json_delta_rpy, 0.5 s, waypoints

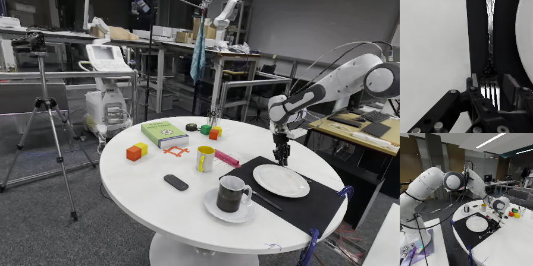R 597 -183 19, -37 0 -93, 0 100 0, 36. Camera 172 851 560, 66 -65 -38, -66 -74 11

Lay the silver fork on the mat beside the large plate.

{"arm": {"position": {"x": -2.3, "y": 8.2, "z": 70.6}, "rotation": {"roll": -0.3, "pitch": -5.9, "yaw": 0.0}, "grip": 0.70}}
